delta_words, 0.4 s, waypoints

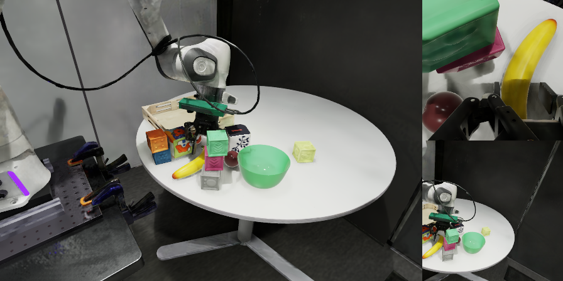R -29 475 681, -14 94 -31, -94 -3 34, 52. Camera 521, 0 53 85, 100 0 0

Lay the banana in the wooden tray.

R right 1 down 23 near 5 cw 2 tipright 1 open 1
